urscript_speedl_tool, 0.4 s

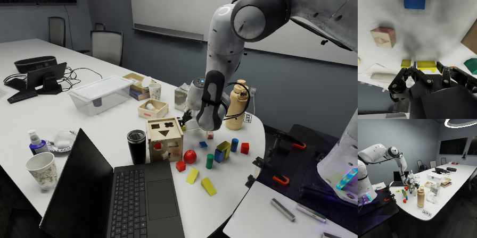R 54 591 842, -12 91 40, -96 0 -29, 70. Camera 609, 1 54 84, 100 -2 0

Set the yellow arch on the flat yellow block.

speedl(in_tool([0.000, -0.001, -0.001, 0.00, 0.00, 0.00]), a=5)
rq_move(51)
